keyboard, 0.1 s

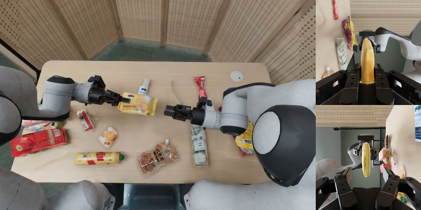R 48 707 256, -98 -1 20, -1 100 0, 61. L -133 697 294, 98 2 -19, 2 -100 -1, 18. Camera 903, 1 93 37, 100 -1 0

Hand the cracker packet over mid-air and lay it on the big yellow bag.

R> x1 L> x18
